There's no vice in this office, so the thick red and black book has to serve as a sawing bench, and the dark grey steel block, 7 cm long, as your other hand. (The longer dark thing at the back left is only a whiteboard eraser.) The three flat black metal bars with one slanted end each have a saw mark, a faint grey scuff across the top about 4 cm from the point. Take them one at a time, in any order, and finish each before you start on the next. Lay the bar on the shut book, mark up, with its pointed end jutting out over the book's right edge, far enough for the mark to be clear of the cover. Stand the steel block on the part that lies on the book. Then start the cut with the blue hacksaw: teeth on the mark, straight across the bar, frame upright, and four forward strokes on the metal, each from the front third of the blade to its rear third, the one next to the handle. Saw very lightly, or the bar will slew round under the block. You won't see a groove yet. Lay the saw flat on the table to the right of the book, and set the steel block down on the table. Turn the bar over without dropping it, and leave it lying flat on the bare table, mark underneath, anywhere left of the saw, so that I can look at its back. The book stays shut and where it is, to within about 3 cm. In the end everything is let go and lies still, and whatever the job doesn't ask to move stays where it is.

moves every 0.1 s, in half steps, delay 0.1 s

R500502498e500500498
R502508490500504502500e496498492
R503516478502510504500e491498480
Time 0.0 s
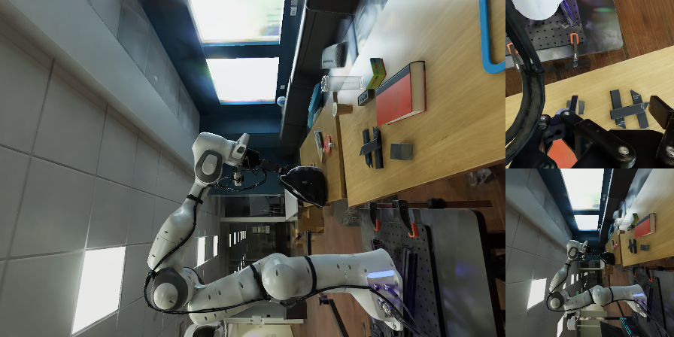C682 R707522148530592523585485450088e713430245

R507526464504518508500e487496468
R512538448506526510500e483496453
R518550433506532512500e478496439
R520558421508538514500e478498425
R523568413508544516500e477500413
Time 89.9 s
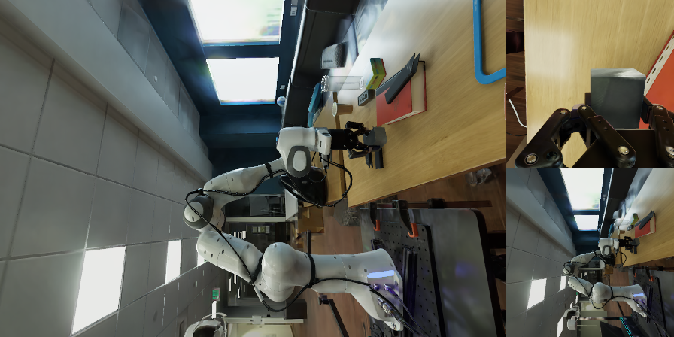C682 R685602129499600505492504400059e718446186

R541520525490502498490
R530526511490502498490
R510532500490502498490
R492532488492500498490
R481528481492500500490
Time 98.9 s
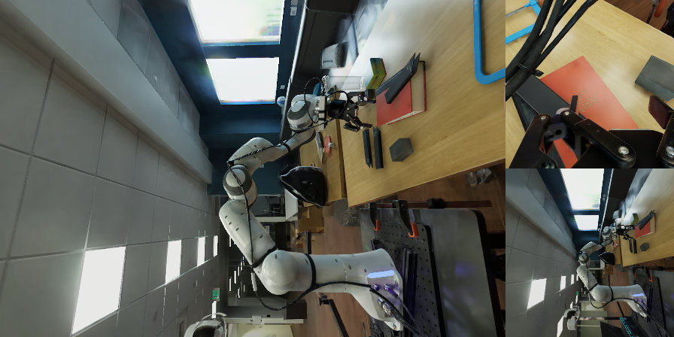C682 R676603104453570554581508559088e715479160

R471488461515442526500
R473488459515442524500
R475490459513442524500
R475492459513442522500
R475494461513440520500
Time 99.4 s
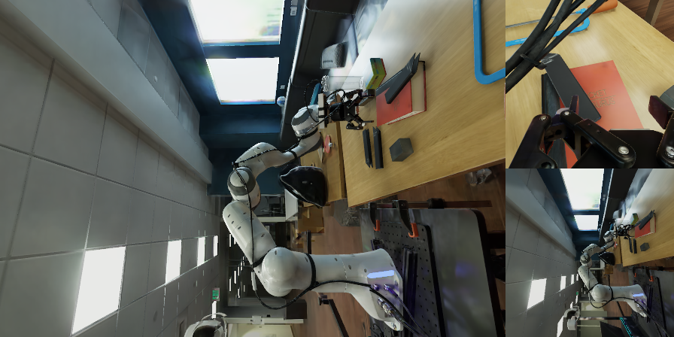C682 R673602099432559544559507581088e721482160

R477494461513440520500
R479494463513440518500
R481492463511440518500
R483516463508450516500
R487532466504460512500
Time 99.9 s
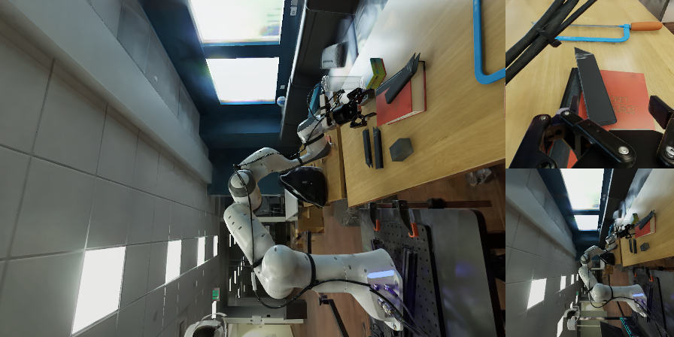C682 R669602094416549524528502596088e726483160

R491538468502472508500
R493542474500480506500
R495538474498486506500
R499532472496488506500
R501526470494488504500
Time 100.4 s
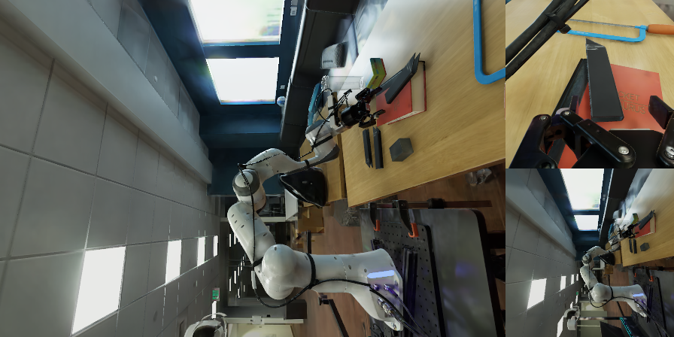C682 R668610093413546517518498598088e728487159

R501522472494488504500
R501520472494490504500
R499512474492490504500
R501506478492490504500
R504498486492492504500
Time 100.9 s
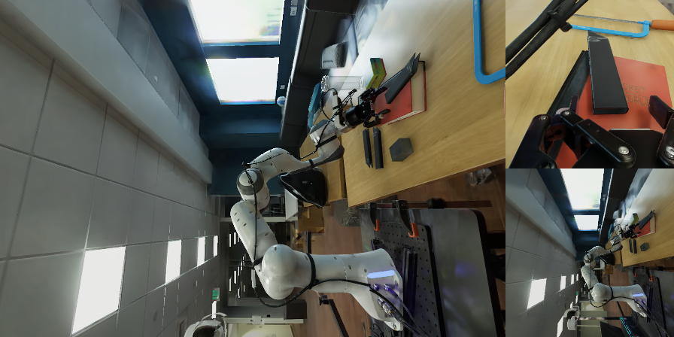C682 R668614092413546516517498598088e728491158

R506494488492492504500
R506494488492492504500
R506494488492492504500
R504494488492492504500
R504494488492492504500
R504494492492492504500
R502496496494494504500
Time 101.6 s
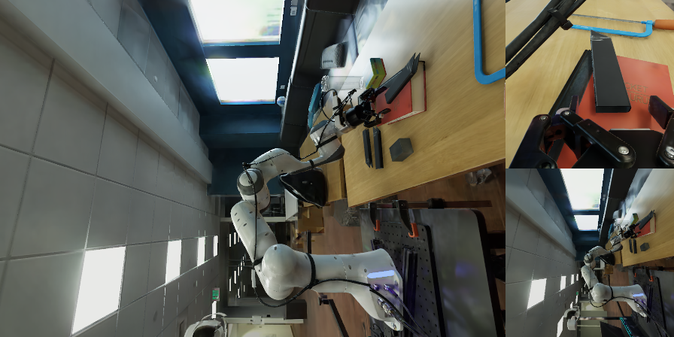C682 R668614091412546514515499599088e729491158

hold
hold
hold
hold
hold
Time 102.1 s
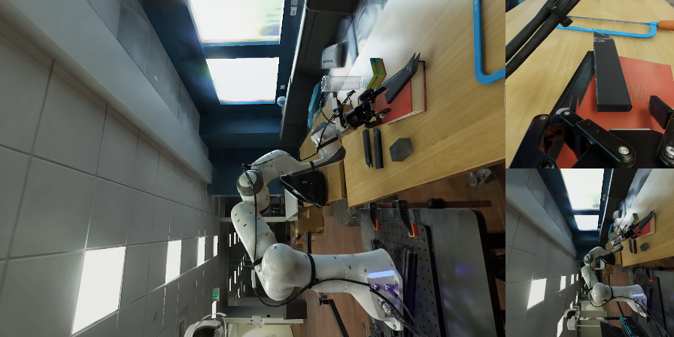C682 R668614091411544511513502599088e730491159

hold
hold
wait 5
R502502500502502498460
R502502500502502498460
R502502500502502498460
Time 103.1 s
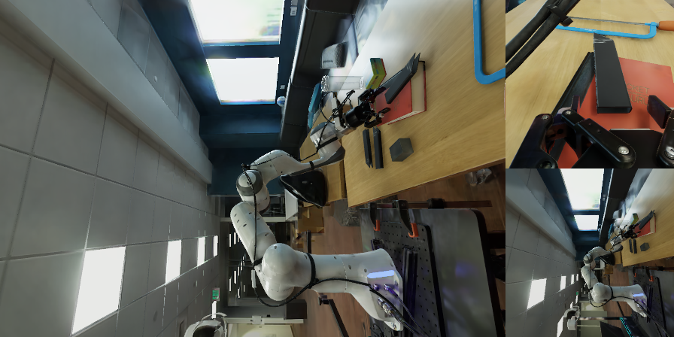C682 R668613091411544511513502599080e730490159

R500502500502502498460
R500500500502502500460
R498500500502500500460
R500500500502500500460
R500500500502500500460
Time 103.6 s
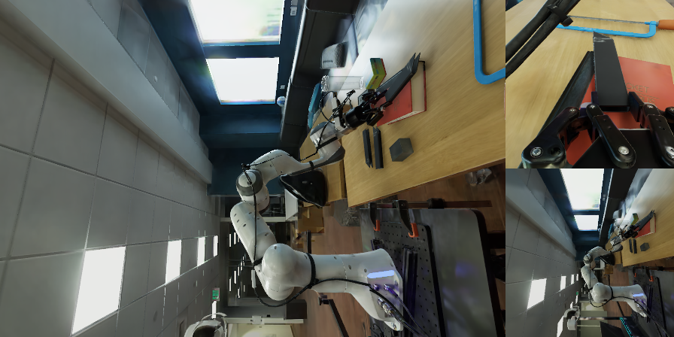C682 R668613091411545511513502599043e730490159

R500500500500500500460
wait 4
R504468498502500492490
R510438498502498484490
R526408497499500474490
R540392503497500464490
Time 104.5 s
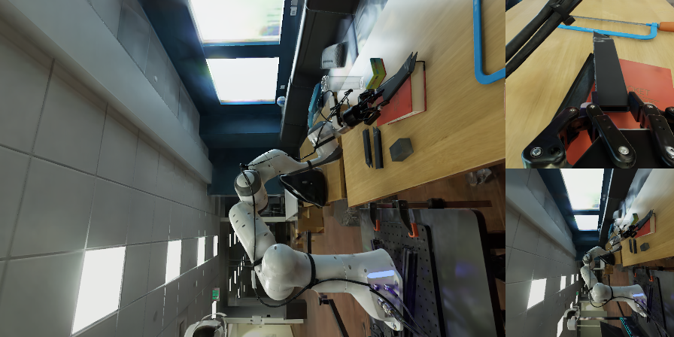C682 R669610089412547511512500599043e729486160

R560386508497500456490
R572386514497500452490
R593390515494500450490
R606396515494498448490
R606416515495498454490
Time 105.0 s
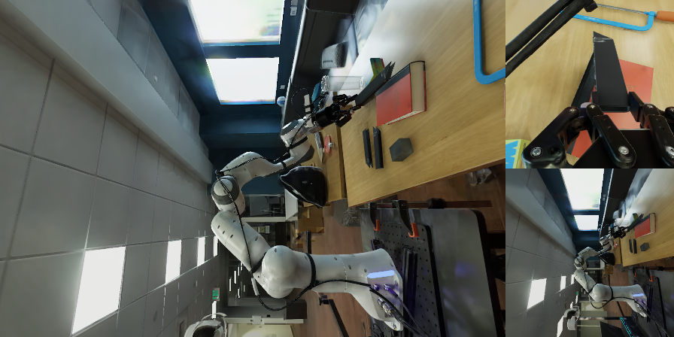C682 R681589086428568509513500599043e723465169

R600436513497498460490
R594456511497498466490
R570478510497498474490
R568484508497498474490
R572482506497500474490
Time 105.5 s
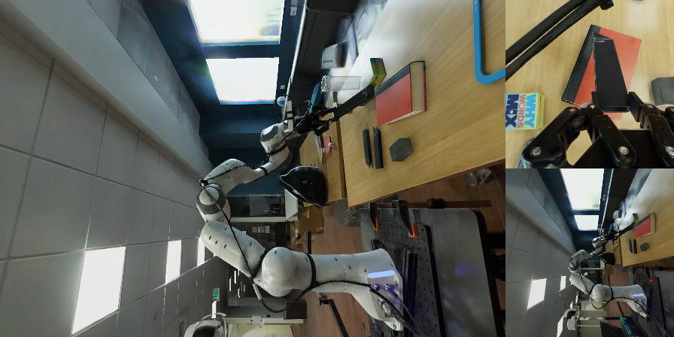C682 R698576085445583507512500599043e719453179

R582476502497500470490
R566478502497500476490
R570482498497498474490
R576488496497498472490
R586492495497500470490
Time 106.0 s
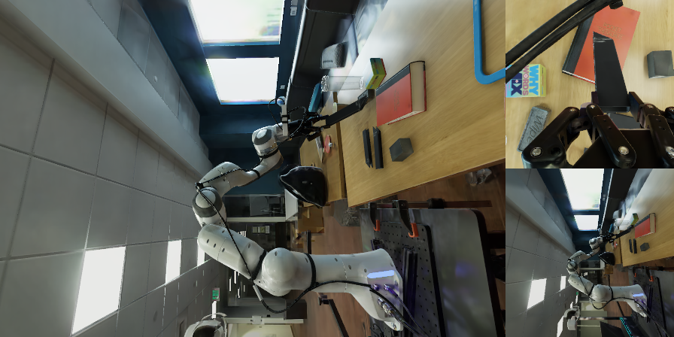C682 R712571084458591505512500599043e719450182

R592492493497500468490
R596490489495500468490
R596490487495500468490
R596494485495500468490
R598500485497500466490
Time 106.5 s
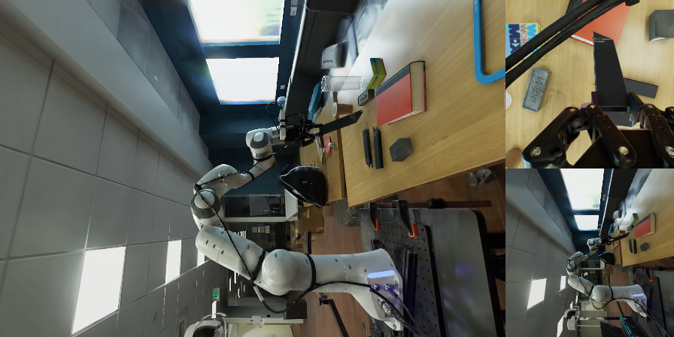C682 R730568083477597503512500599043e718448184

R596504485497500468490
R596506485497500468490
R598510483495500466490
R595514481497500468490
R595516479497500468490
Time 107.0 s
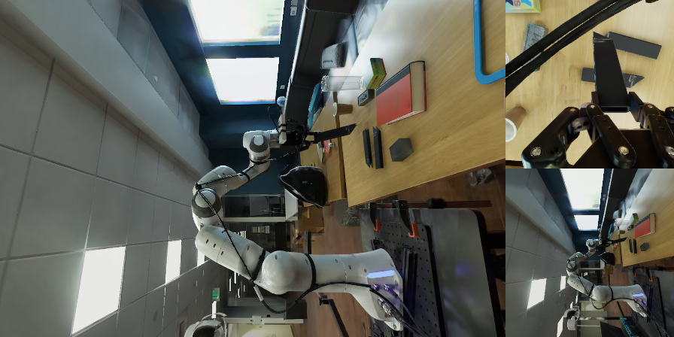C682 R748566081498600500511500599043e717448184

R597520479497500466490
R599520477497500466490
R599522477497500466490
R601520475497500466490
R599520475497502468490
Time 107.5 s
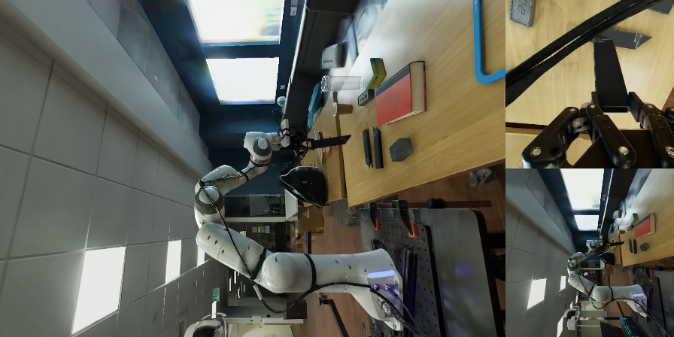C682 R766565079518598498510500599043e717450182

R601524475497502468490
R601528475499502466490
R601530475499500466490
R601532475499500466490
R601534473497500466490
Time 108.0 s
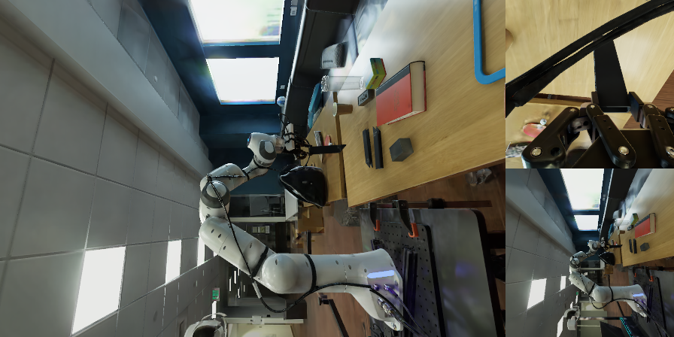C682 R784566077537593496510500600043e716454177

R601536475497502466490
R603540475497502462490
R603544475499502458490
R581542478499502466490
R573550478499502464490
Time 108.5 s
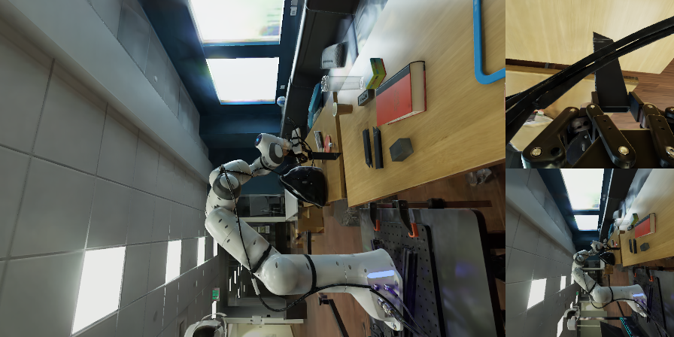C682 R802568075556582494509501600043e714462170

R573556478499502460490
R581560480499502454490
R585568479498502450490
R544580485499502462490
R500590488499504476490
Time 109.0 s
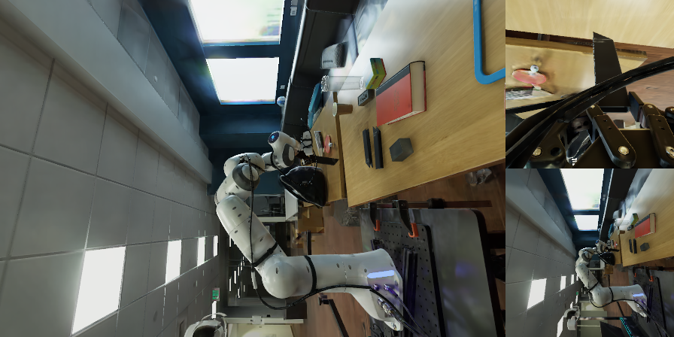C682 R814574073575566493508501600043e708475162

R480578493502504488490
R462568499502504496490
R456560505
R448566512502502506490
R443578522504500510490
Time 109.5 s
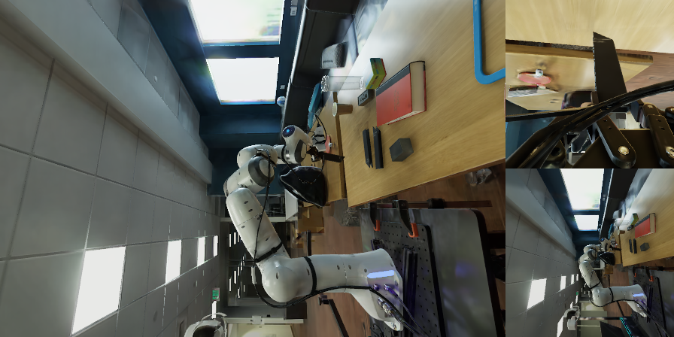C682 R807584070579561491510501599043e700486158

R451576526504498510490
R451588527504498514490
R449596530505496518490
R449604530505496520490
R449618534505496522490
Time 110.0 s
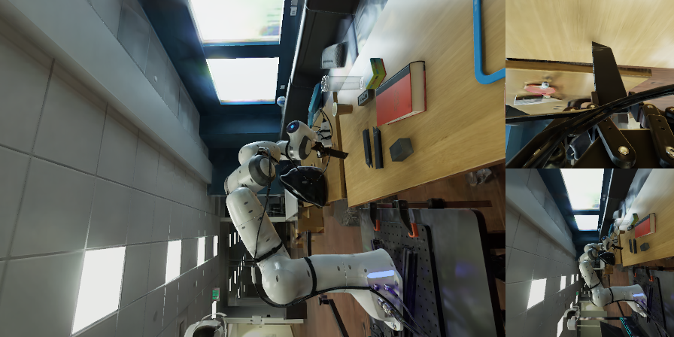C682 R796591070577564490512501599043e696487159

R453626535507496524490
R459626533507496524490
R469626529505498526490
R479622525505498526490
R489612520505498524490
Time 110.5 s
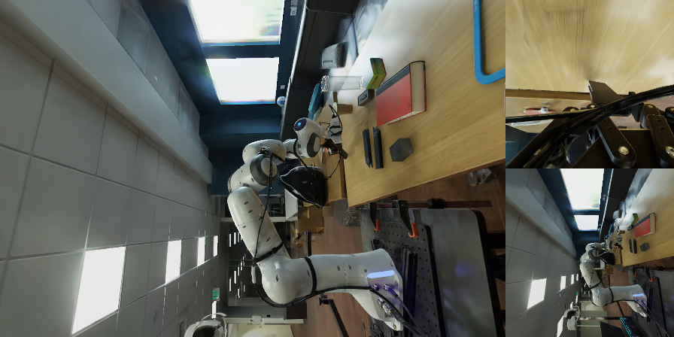C682 R786605072570571492510501599043e696489158

R497596518505500520490
R500588516507500520490
R502582514507500518490
R502576512505500518490
R504572512504502516490
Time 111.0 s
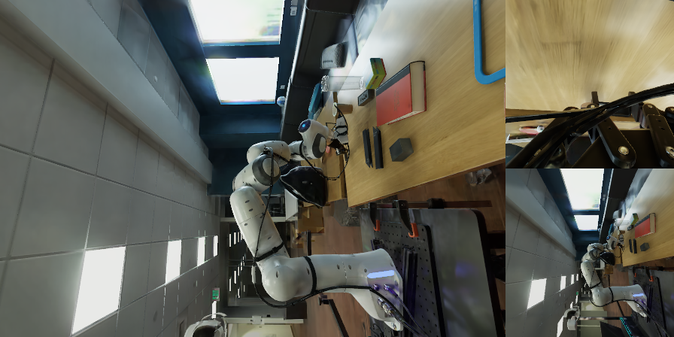C682 R783615073564577493509501600042e700492157

R502568512504502516490
R502568512504502514490
R502566512504502514490
R502566512504502514490
R502560512504500514490
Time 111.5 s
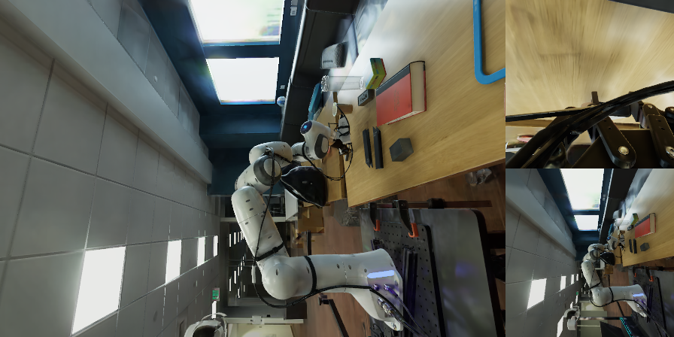C682 R783619073561579493510501600042e702494156

R504554512504500512490
R504548512504500510490
R504544512504500510490
R502544512504502510490
R502544512504502508490
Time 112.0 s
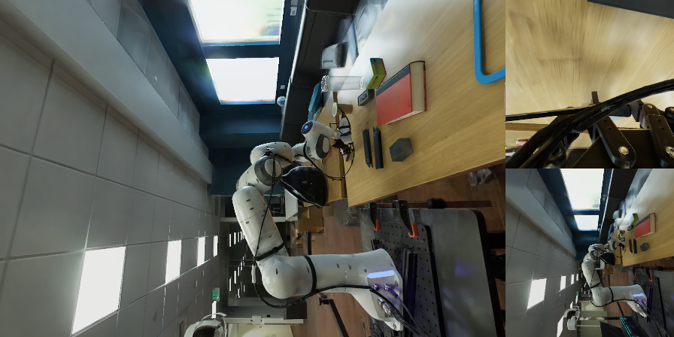C682 R783621073560580494510501600042e704495156

R504538512502500508490
R504528508
R502516504
hold
R498496498
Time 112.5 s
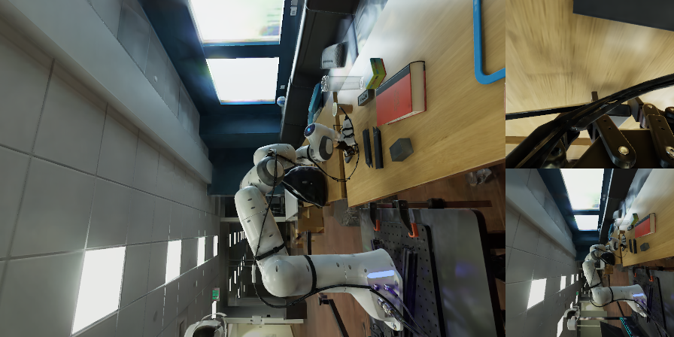C682 R784627075557582495509500600042e707497155

R496492496
R496492496
R498492498
R500492500
R500494502
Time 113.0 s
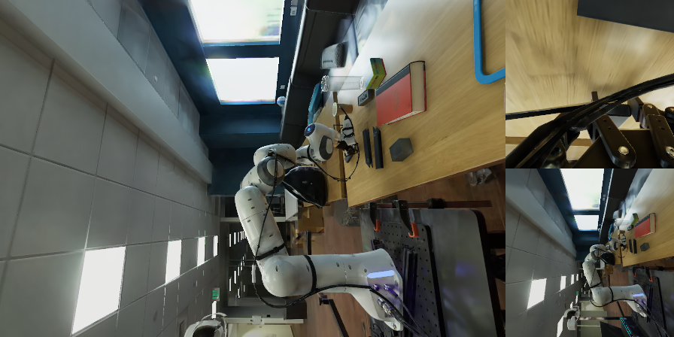C682 R783627074556582494510500600042e707498155

R500494502
R500494502
R500494502
R500494502502500498524
R500494502502500498524
R500494502502500498524
R500496504502500498517
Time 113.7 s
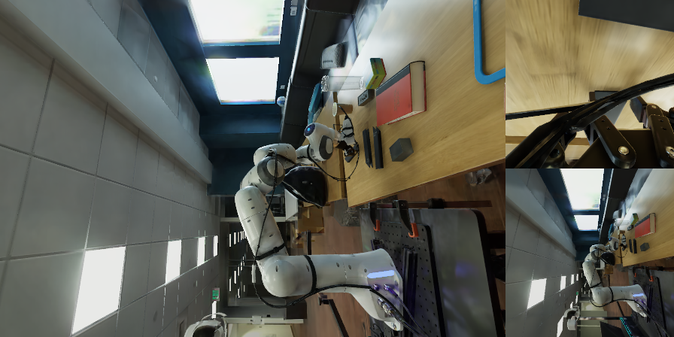C682 R783626074557582494510500599053e706498155

R500500506502500500508
R500502508
R500502508
R500502508
R500500506
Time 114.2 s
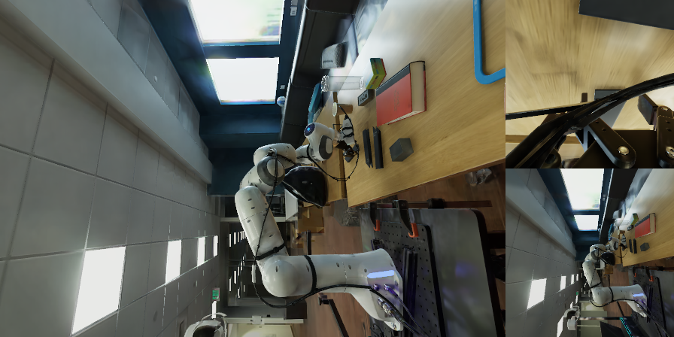C682 R783626074557582494510500599066e706497155

hold
hold
hold
R490454502
R480408505
R478378507500502502500
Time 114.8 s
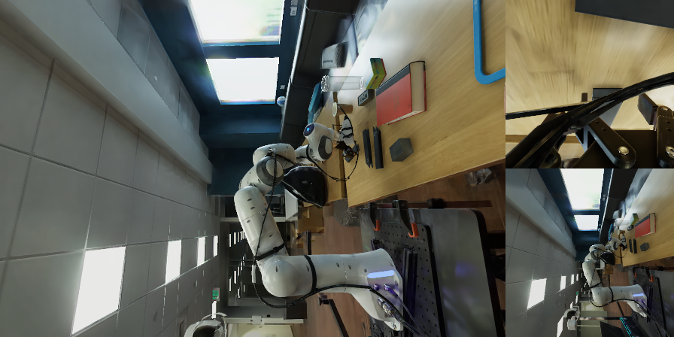C682 R783624074557582494510500599066e706495156

R478362509502506502500
R475398519504520508500
R475440525508532512500
R473478529508544514500
R471498525507550518500
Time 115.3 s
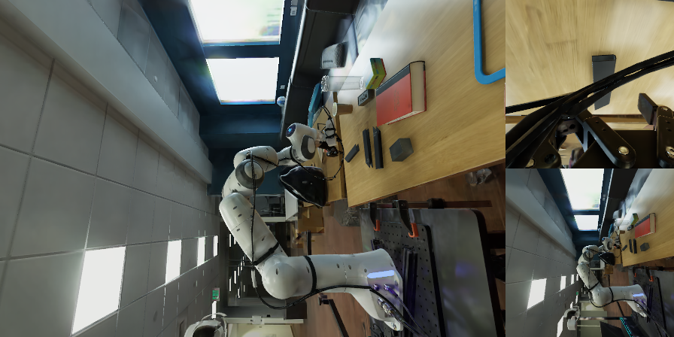C682 R780605075554584492520497598066e704479161

R471506519507552520500
R474502515505552520500
R476494509505554520500
R474490509505554520500
R474488509505554520500
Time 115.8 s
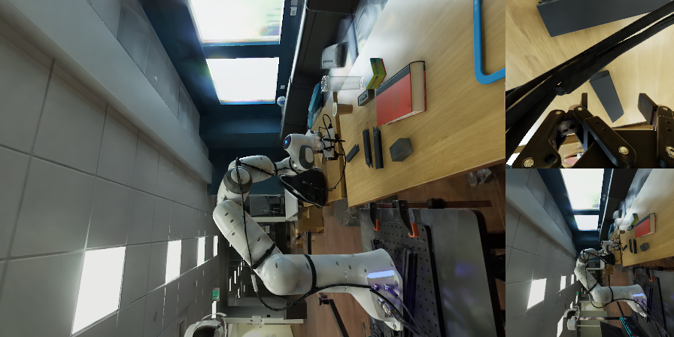C682 R774606079541590483550493586066e713471165

R474488509503554520500
R474490509505552518500
R476492509505552518500
R476496509506552514500
R478500511508552512500
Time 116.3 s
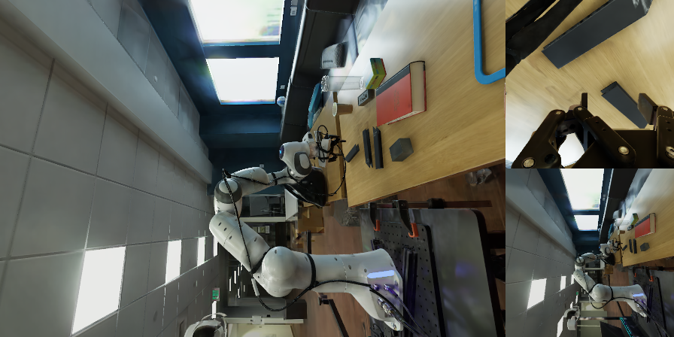C682 R769605082523595478576496565066e728464171

R480504515512550510500
R480506517514550508500
R482506515514550506500
R482508515516550504500
R484508514516550504500
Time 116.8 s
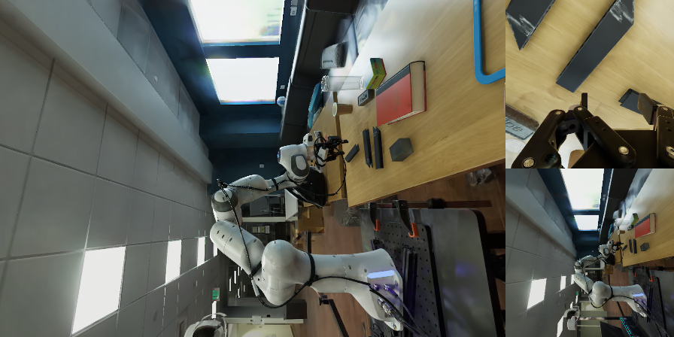C682 R763605085510598481594497535066e740463176

R486510512516548504500
R488510510516548504500
R492510508516548504500
R494512504516548504500
R494516502516548504500
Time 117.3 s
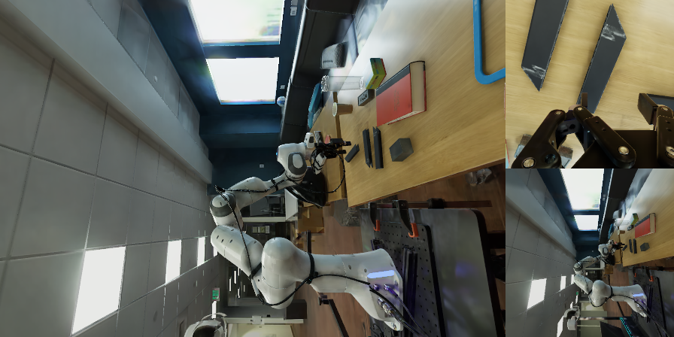C682 R757606090503600492600497499066e745463179

R496530496514544504500
R498546492512540504500
R504576484508526502500
R511594478504514502500
R515600474
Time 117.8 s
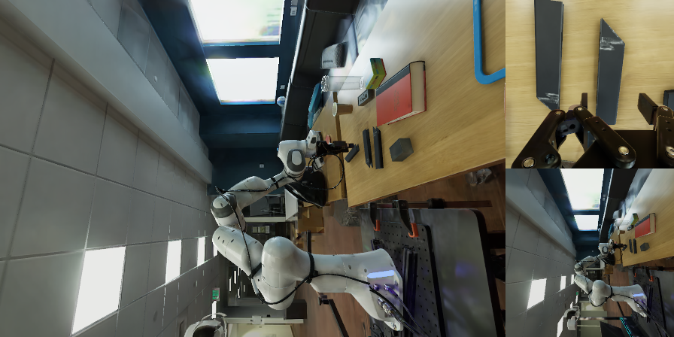C682 R754609092501600500597499475066e747465179

R517588471
R519578469
R519566469
R519558469
R519552471494498496500
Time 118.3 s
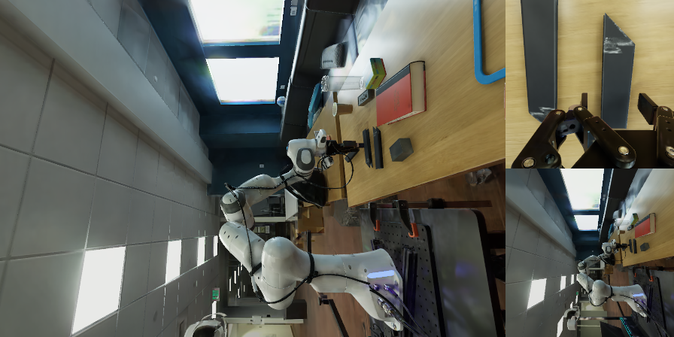C682 R754620092499600503596502473066e749473174

R517550473494498498500
R517548475494498498500
R517540475494498498500
R515532482494498496500
R514526488494498496500
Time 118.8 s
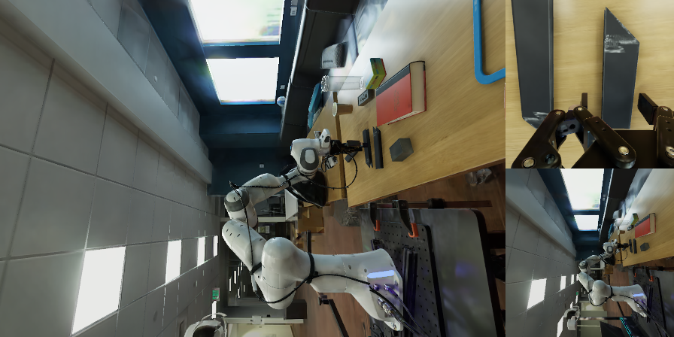C682 R754624092499600503596502473066e750476173

R514522492494498496500
R512520492494498496500
R512520492496498496500
R512520492496496496500
R512520492496496496500
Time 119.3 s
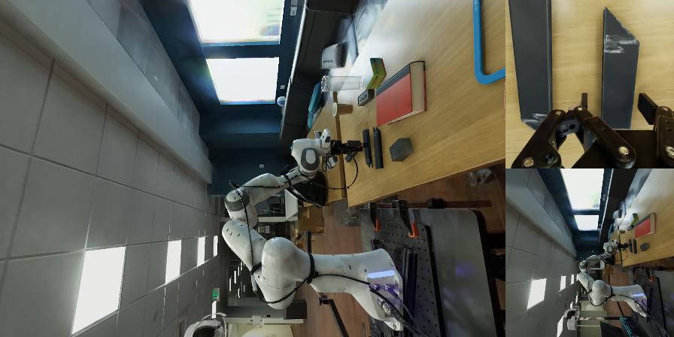C682 R754625092499600502596502473066e750477172

R512520492496496496500
R512518492496496498500
R510518492496496498500
R506514492
R504510492
R502506492
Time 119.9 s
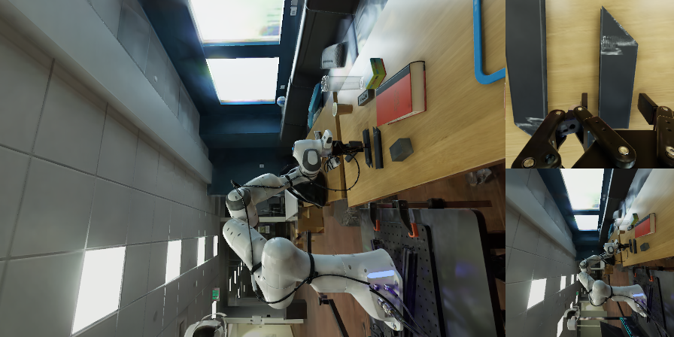C682 R755627092500600501596500474066e750478172

R502500492
R502498494
hold
hold
hold
